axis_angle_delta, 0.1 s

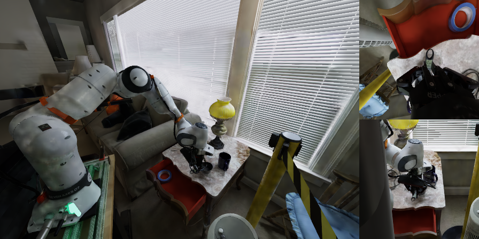R 596 53 57, -1 -1 -100, -4 100 -1, 21. Camera 254 -460 744, 35 82 -45, 92 -39 0

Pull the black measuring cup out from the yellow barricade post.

position: -0.7 1.2 0.1; rotation: 0.03 -0.05 -1.00 12.7; gripper: 0.0
